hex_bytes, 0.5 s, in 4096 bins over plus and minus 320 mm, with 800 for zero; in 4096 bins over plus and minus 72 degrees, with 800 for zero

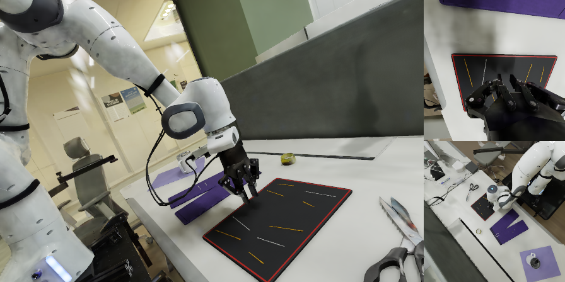R -5 303 569, 3 100 0, 84 -2 55, 30. Camera 353, -8 20 98, 93 37 0

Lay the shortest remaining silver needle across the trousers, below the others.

5D16848557FE801762A8D
